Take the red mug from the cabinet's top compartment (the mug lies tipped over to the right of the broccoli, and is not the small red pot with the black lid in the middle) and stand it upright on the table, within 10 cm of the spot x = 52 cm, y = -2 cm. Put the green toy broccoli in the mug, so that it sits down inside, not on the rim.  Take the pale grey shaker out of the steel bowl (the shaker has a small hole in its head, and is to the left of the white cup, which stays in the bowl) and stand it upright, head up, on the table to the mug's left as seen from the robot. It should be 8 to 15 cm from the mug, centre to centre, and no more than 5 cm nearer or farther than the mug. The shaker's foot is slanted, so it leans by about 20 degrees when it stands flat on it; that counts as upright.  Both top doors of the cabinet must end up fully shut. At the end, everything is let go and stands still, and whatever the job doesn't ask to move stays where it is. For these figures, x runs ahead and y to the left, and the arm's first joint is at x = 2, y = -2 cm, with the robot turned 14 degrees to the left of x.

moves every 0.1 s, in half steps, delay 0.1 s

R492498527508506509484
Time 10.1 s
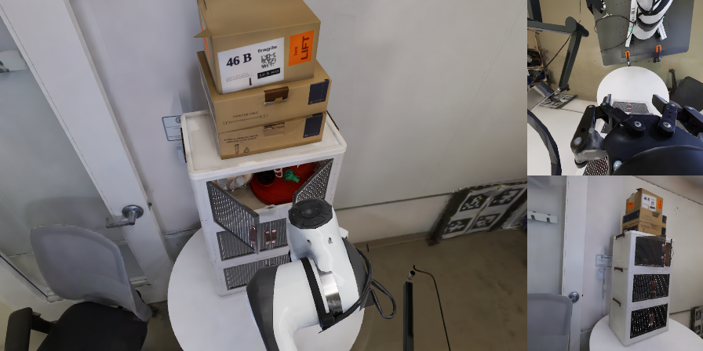C547 R533686327518598502404518478087e544637210

R486496555516514517484
R478496581523520525468
R473496594526526530479
R476498580519522526482
R476498583519522526472
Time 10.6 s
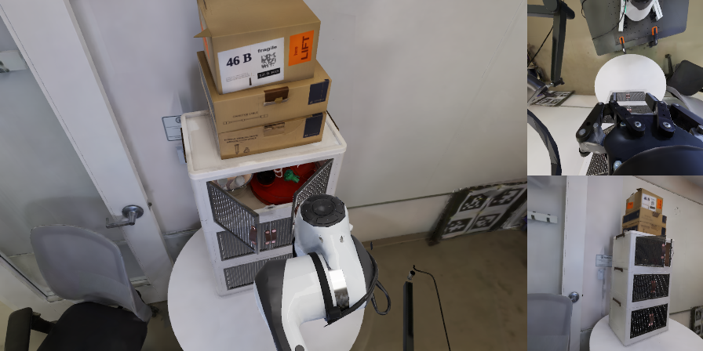C547 R530685338508599512401510487059e544636212

R475496587520524527482
R478494581520522525483
R475494584519522523475
R473494588520522525484
R472494590519522526485
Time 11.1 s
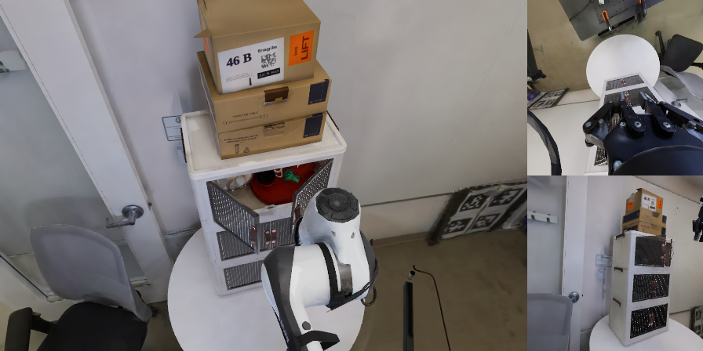C547 R525685352496597525400496499029e544633217

R469496592518522525483
R466498595513522523488
R463496598513522523488
R469496578511518517494
R464492581508516514500
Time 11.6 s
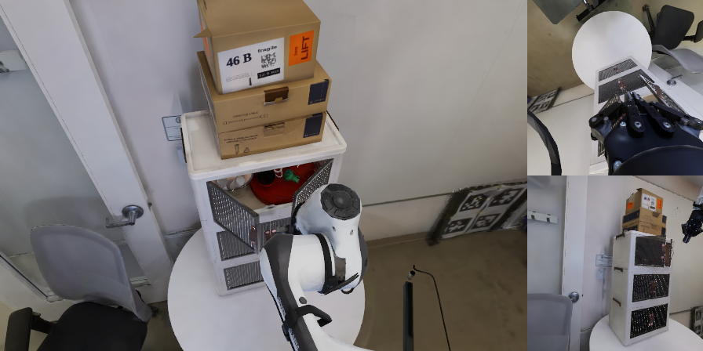C547 R519685368486592537402481510007e543629224

R455490584507514516500
R445486593507514516500
R454488579504512513500
R448490579504514513493
R441490580504514516493
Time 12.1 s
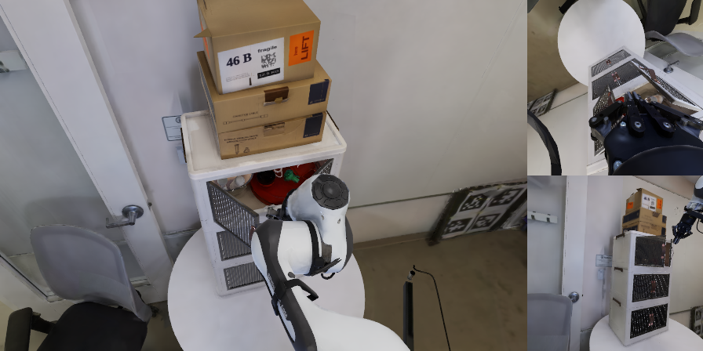C547 R513684380483589542405473517007e540626234

R432490586505516517495
R443490573505512514500
R432492556504516516500
R420492540501518518500
R403490528501520521500
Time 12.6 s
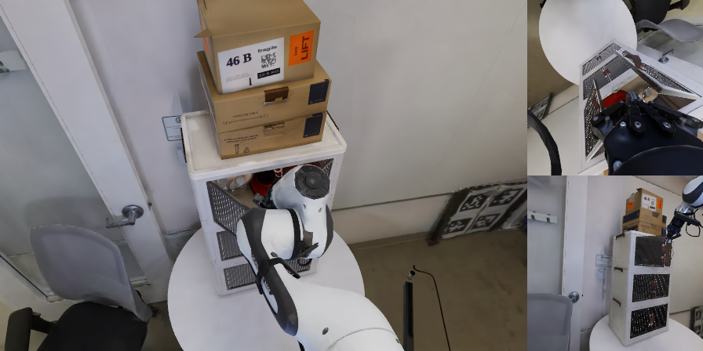C547 R503685391479586546409465525000e537624244

R423488520501516518500
R431488494499516517500
R440490468499516517500
R437490447498518518500
R448492448500514514500
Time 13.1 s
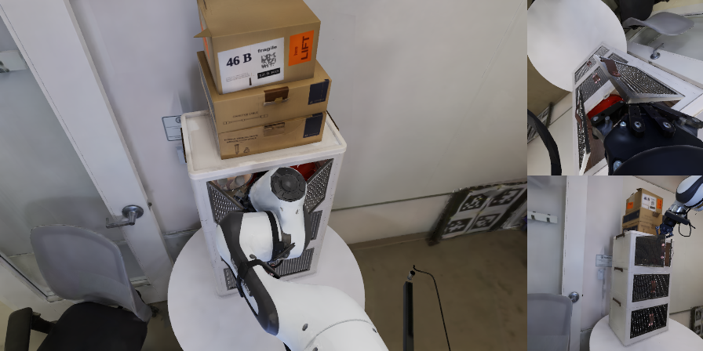C547 R489684391476585547416457534000e535624245

R445492439500516514500
R440492436500518514500
R433494431498522516500
R444494443500518514500
R441496452500522514500
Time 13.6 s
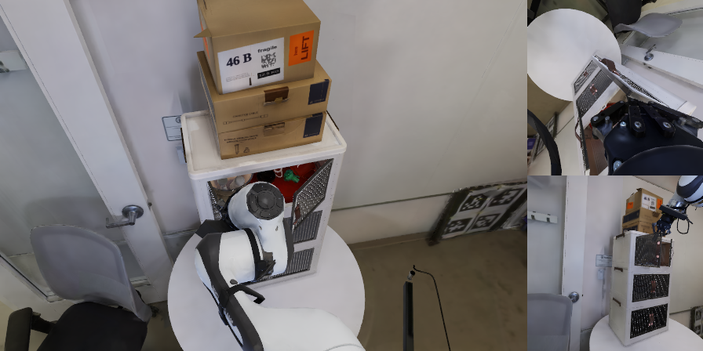C547 R476684382474584548423452542000e535624240

R436496461500526514500
R433496467500528514500
R462496486497536514500
R497496506495544515500
R544494530497550514500
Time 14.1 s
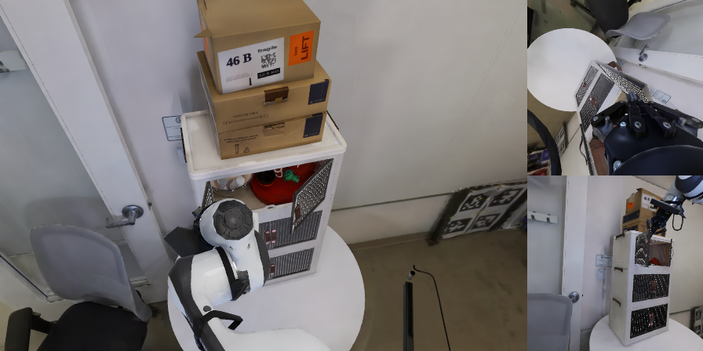C547 R463684375474583550436447555000e532625236

R574490546497552514500
R569488542498540510500
R574488543497536508500
R575486545497536508500
R581486548497536508500
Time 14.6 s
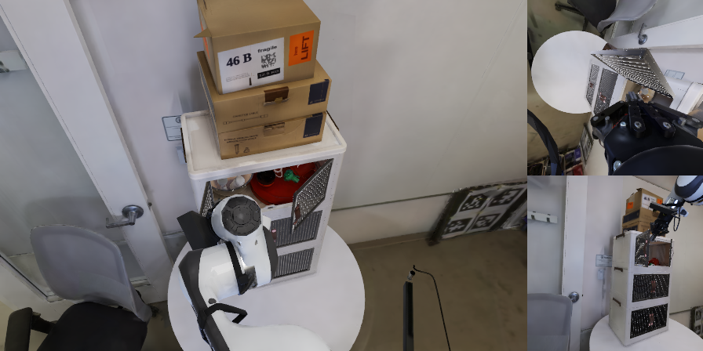C547 R474684381481583553457445571000e529625236

R585488555497538508500
R585490558495538510500
R583492562495538510500
R557492548496526507500
R555492553496526507500
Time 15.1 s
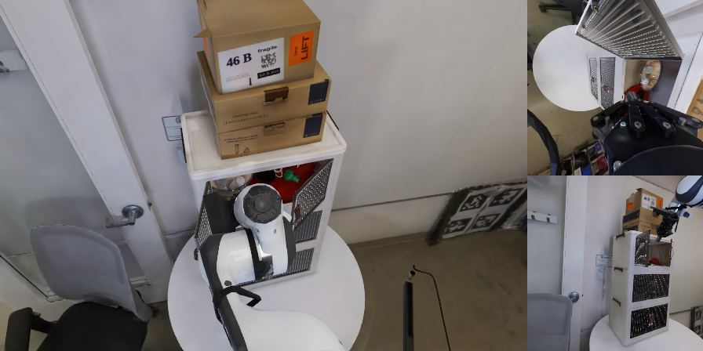C547 R490683389488583555477444579000e527625239

R558492558496528507500
R570490566495532510500
R554492554496526507500
R552492561497526508500
R552492567497528508500
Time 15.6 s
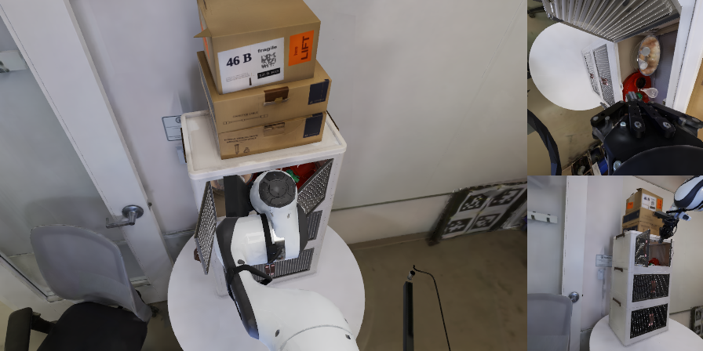C547 R501683398493583556493444583000e526624245

R559490577497532511500
R545490565497526508500
R550492565498526510500
R558492564498530510500
R566492564500532511500
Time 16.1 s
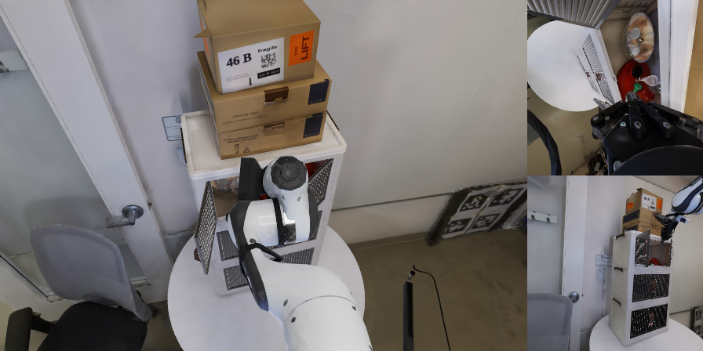C547 R510682408497583556511445583000e527623254

R578494545500534511500
R587496525501534513500
R595498507501534513500
R569494501501524510500
R563496479503520509500
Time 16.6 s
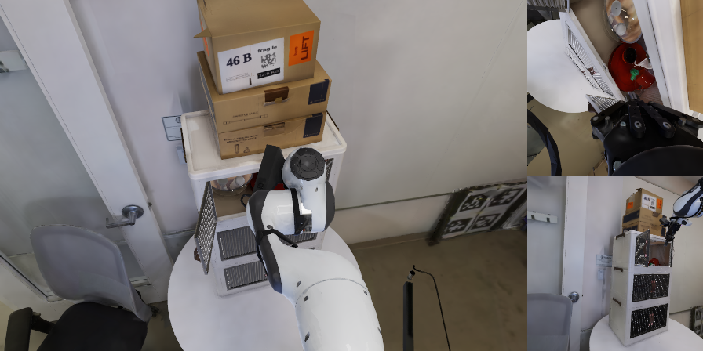C547 R525683414502583556530446579000e528623258

R558500459504518510500
R564504440507518510500
R556500439507516510500
R561500434511512509500
R567500434512510510500
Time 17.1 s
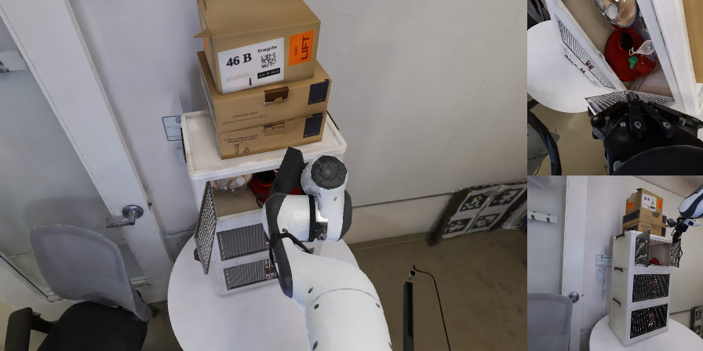C547 R536684409503582557542447574000e528623254

R578504432515508510500
R564504442513506507500
R552504448522502509500
R542504455532500514500
R525504463528500512500
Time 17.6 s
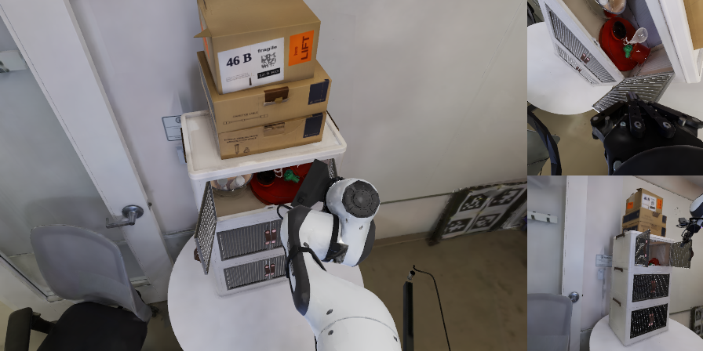C547 R550684401502577564548443566000e528624245

R498504469521498508520
R471506475514498506520
R457504483513496505517
R458498487511496503508
R466492491510496502500
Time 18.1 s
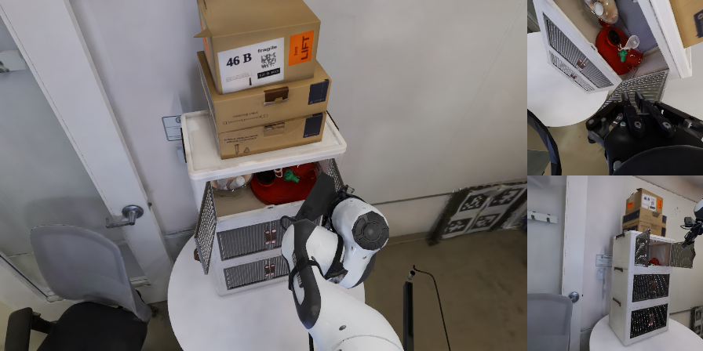C547 R549685399498569573551438560021e531624240

R475490491510498502500
R478488491510498502500
R478490491508498500500
R478492491508498500500
R480492491508498500500
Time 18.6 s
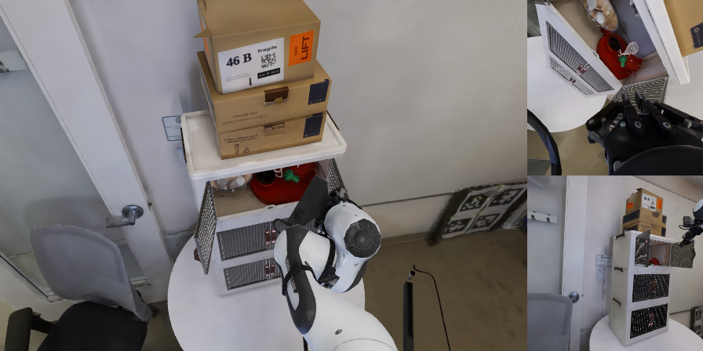C547 R544684399497565576551436558021e531625239

R486492491506498500500
R492492491
R496492490
R497492491
R497492491
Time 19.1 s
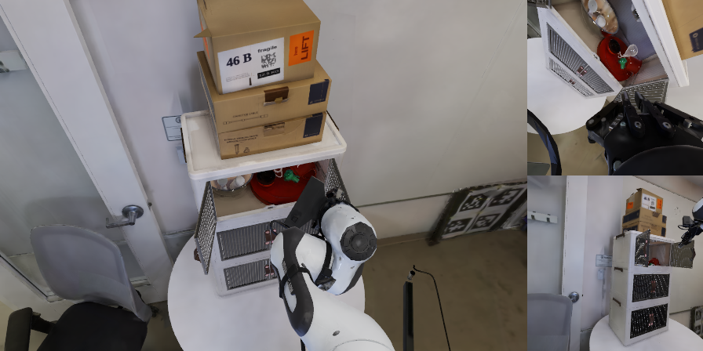C547 R542684398497564577550435557021e531625239

R496494493
R497496494
R497498497
hold
hold
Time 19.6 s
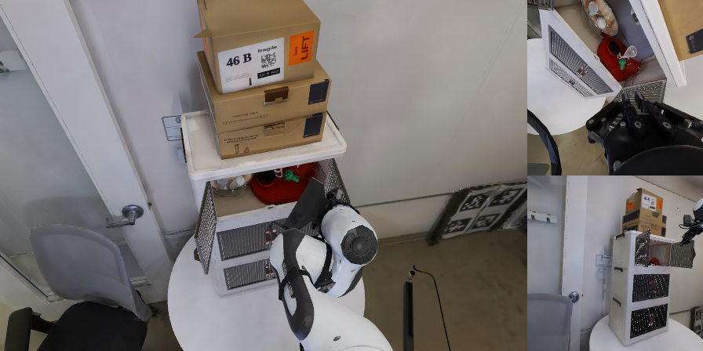C547 R542683397496563577550434556021e532625237

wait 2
R499514528509500495500
R497528555516500491500
R495536562514500489500
R498550579513502488500
R502552589513506485500
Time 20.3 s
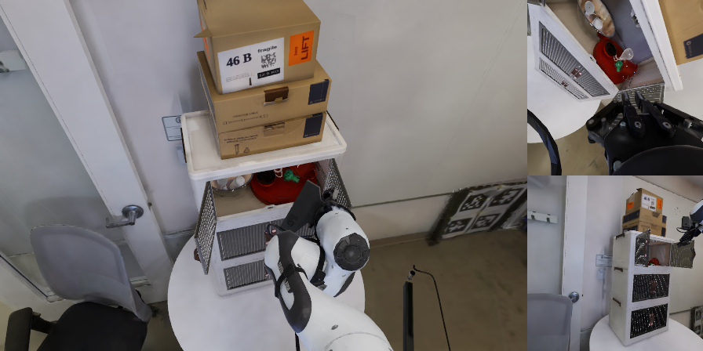C547 R541685401499557582547428551021e533624243

R503552602516506482500
R502538586512506486500
R500536593510502485500
R501534600510502485500
R500530605512500483500
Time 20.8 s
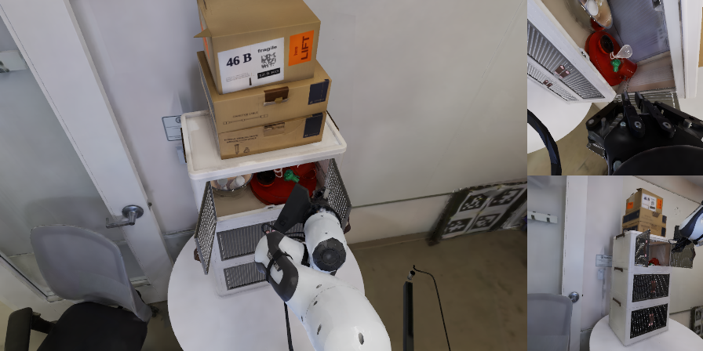C547 R540694413506550586542420543021e533624261

R499536613511496479505
R499542619511492476505
R501538609509492478500
R508540611508490476520
R512540612506488475520
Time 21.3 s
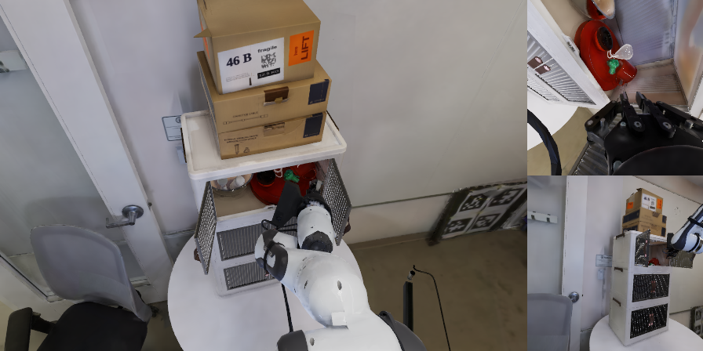C547 R539700427510544589528413540027e531628280

R516530595505490479517
R514532599506496489524
R508532599506498497516
R503524585506498500515
R499524583507502507520
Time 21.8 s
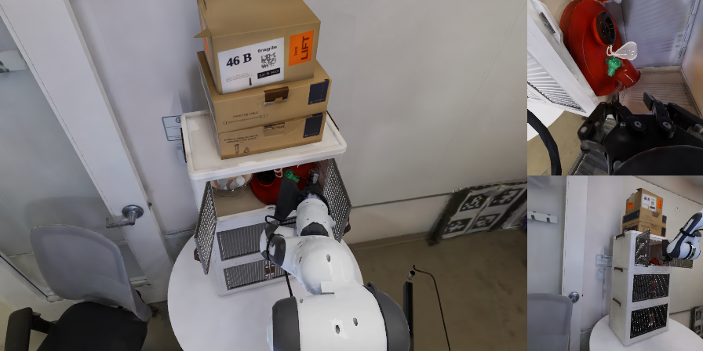C547 R541706441510541590518410539059e529634294

R498522576507504513515
R494520572507506516512
R494516563507504516500
R495516556507506516511
R497514549507506516511
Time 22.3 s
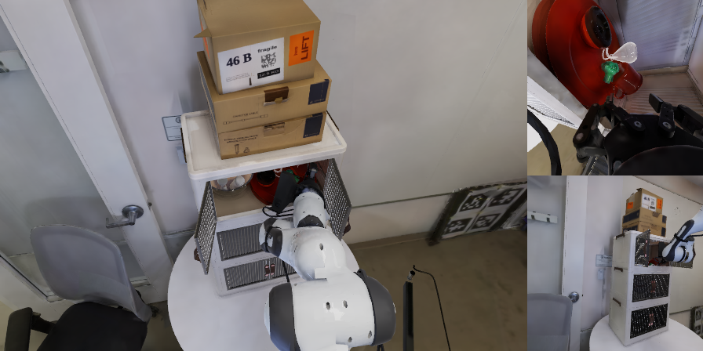C547 R539709450510540591524410536078e529640302

R499512545505506514509
R497512541504506516500
R499510540504506516500
R499510540504506516500
R500510535502506514500
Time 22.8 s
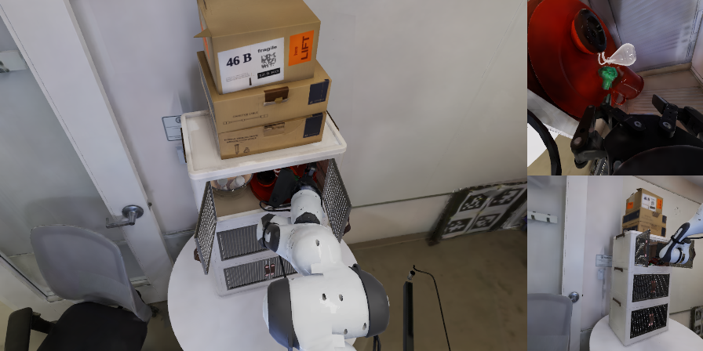C547 R538710454510538592532411534087e528643306

R501510530502504511500
R502510526503504509500
R504508521501502507500
R504508519
R504506519
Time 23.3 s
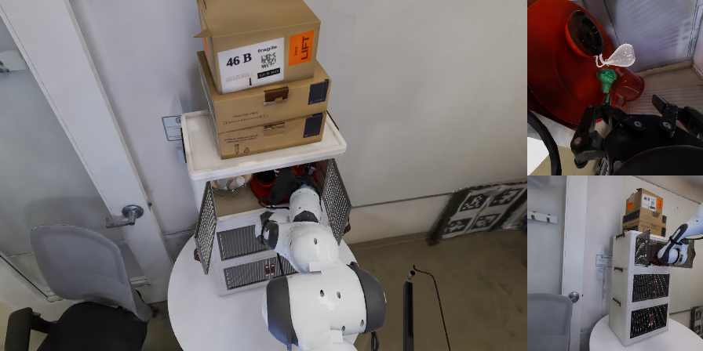C547 R538711456510538592535412532087e528644308

R502506517
R504506516
R501506513
R500504508
R497502503
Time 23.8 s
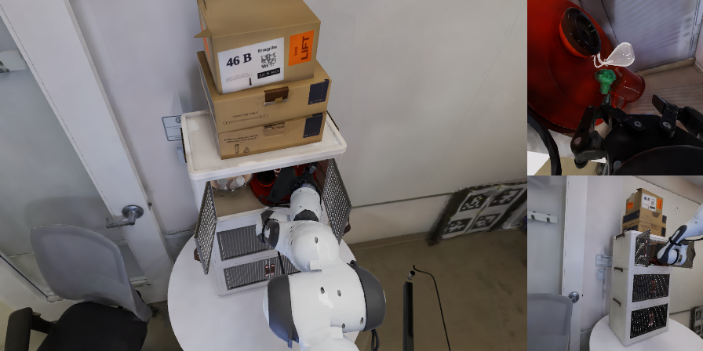C547 R538711458510537592538413531087e528645310

hold
R497498497
hold
hold
hold
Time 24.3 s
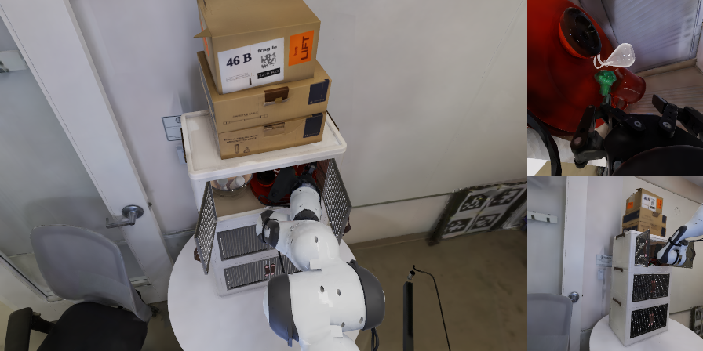C547 R538712459510537592538413531087e528646310

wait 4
R501500501500506511500
R503502506502512523500
R505502511503518535500
R505504517504522543500
R505506523506522547500
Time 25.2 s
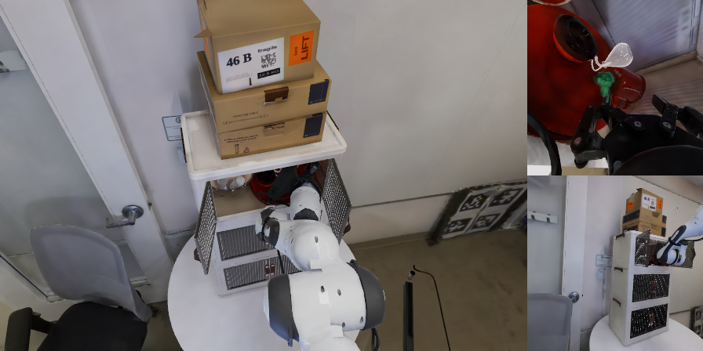C547 R538712459510538592548417529087e528646310

R505508526507524548500
R506512530507522548500
R506516533507520551500
R502518537504514545500
R502518537503508538500
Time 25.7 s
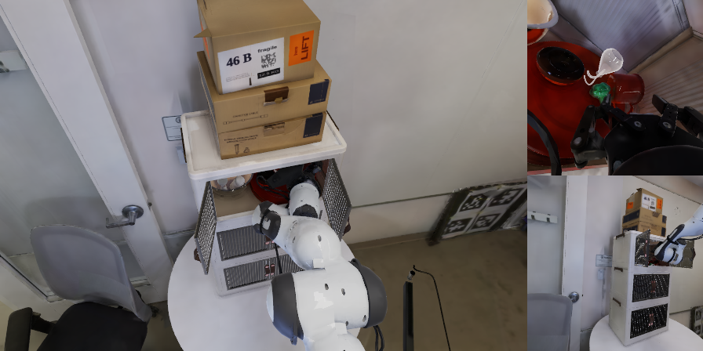C547 R538712462509539592574435520087e530647312

R500516535502504531500
R499512531502502523500
R498514530501498516500
R493514528498494513500
R492516529497492511500
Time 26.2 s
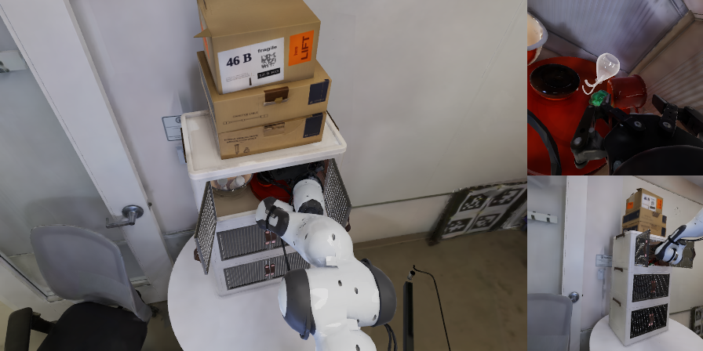C547 R538713466504540592583448519087e536649313

R496516525498494510500
R501514521500498506500
R499514517
R497514514
R494512514
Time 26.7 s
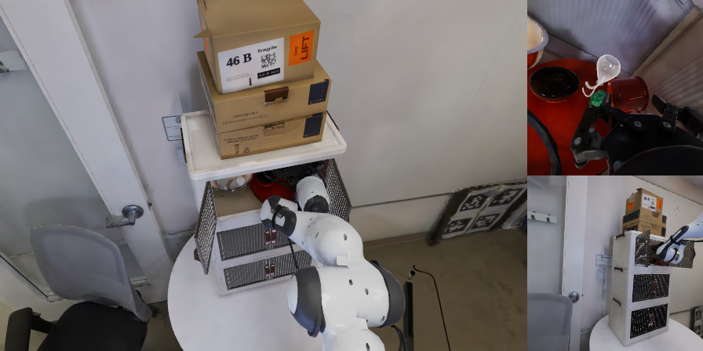C547 R538713468500541591584451522087e540651314

R495512513500500503475
R498510510501500501475
R500508508501500501478
R501504504501500501485
R501504501500500500485
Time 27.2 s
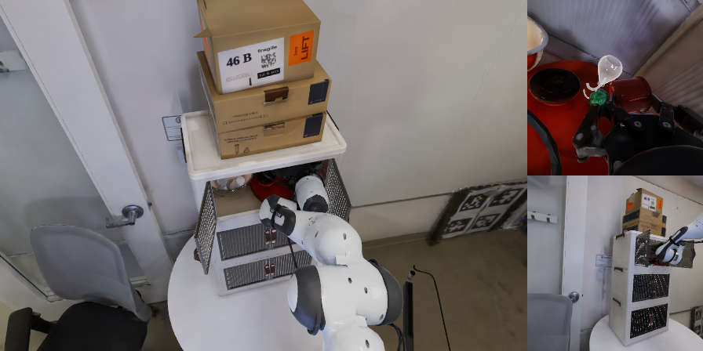C547 R537714469499541591585452523077e540652315

R503504500500500500485
R503504497
R503504497
R502504496
R502504496
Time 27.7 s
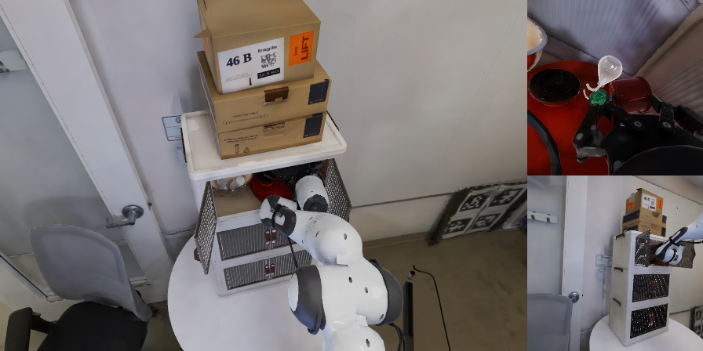C547 R537714470499541591585452523077e540652316

R502504496
R502504496
R502504496
R502504496
R502504496
R502504496
R502504496
R502504496
R500504497
R500504497
R500504497
R500504497
R500504497
R501494499504500499490
R501486499511500498490
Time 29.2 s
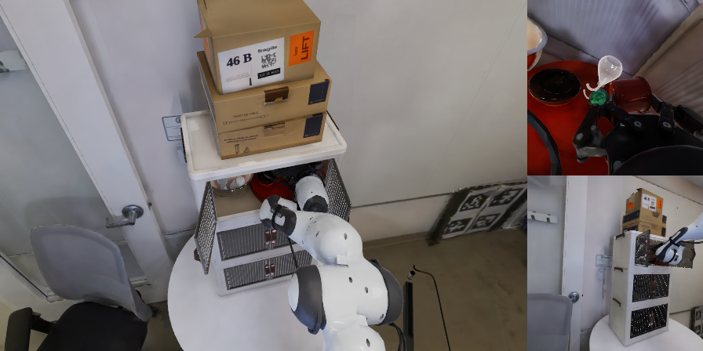C547 R537714470499540591585452522077e540653316

R506476503519502491490
R507468510523502484490
R504462513522502468490
R498458516520500454490
R487458510513496447490
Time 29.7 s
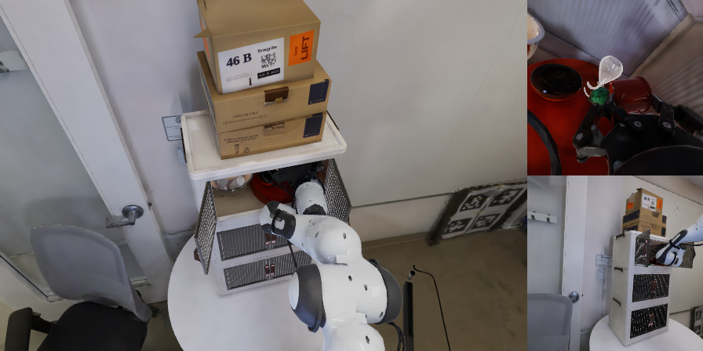C547 R539714469503533594581444517077e540654317

R477456505507494444490
R479456498505490444490
R486456491502488443490
R498456480499486443490
R507458469497484445490
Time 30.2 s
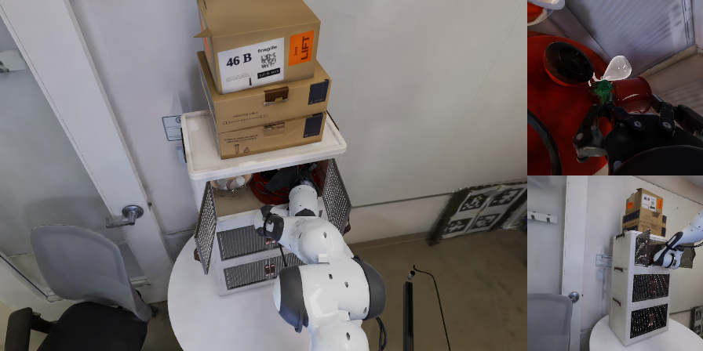C547 R536713468507530595557421521077e533654318

R504456446495478447490
R499456429493474449490
R490454408491472459490
R483452395490472469490
R482450407491478478490
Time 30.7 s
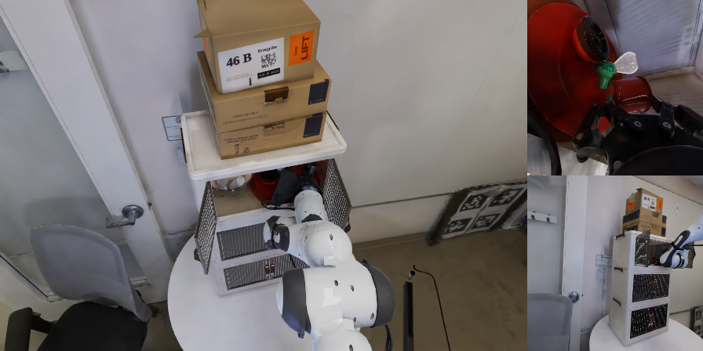C547 R537713460502533594530410531077e535648312

R475446403492480486490
R468444401492480488490
R465446404490480490490
R469444400490486490490
R475442397490490490490
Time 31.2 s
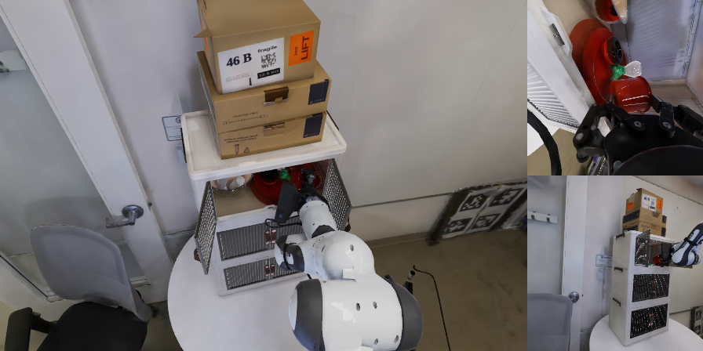C547 R534711444493539592517410539077e539638300

R473440393490494490490
R476444416492496491490
R479454413489498491490
R479464410486500488490
R479474402482500487490
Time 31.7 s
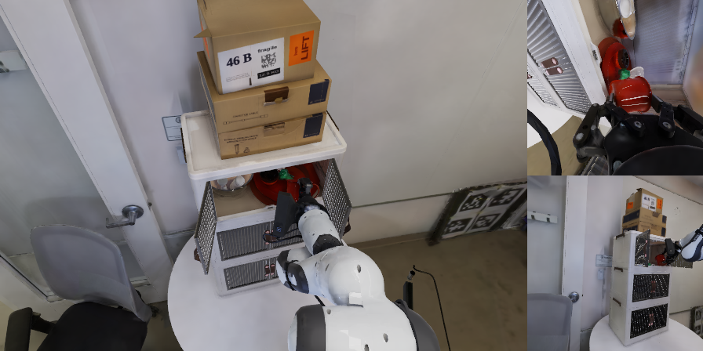C547 R530707429491545589512412546077e537630285

R484482416483502488490
R480502412478500485487
R476522410472500485488
R474538409468498483489
R467558407460496480490
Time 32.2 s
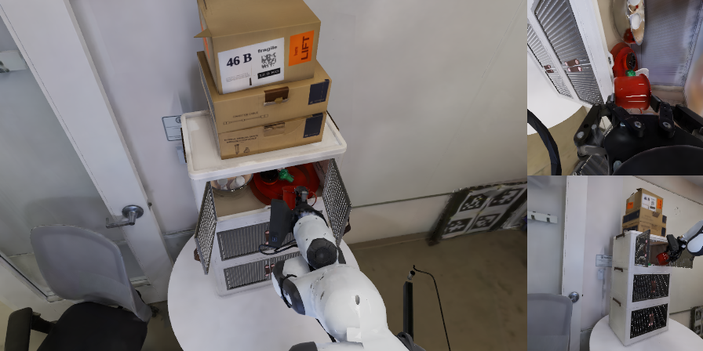C547 R527707416494555583506417556073e533625271

R464558415458494479490
R472538441468496483490
R475530450468492483490
R482524454468490481490
R485528449464484482490e501498466
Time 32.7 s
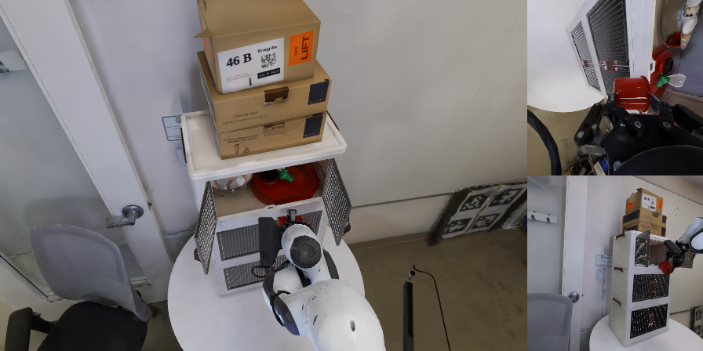C547 R522723401499576565496435576072e531624263

R482526446464478485490
R483508461475480491490
R477510461477474499490
R476516457477470505490
R478506468483474508490
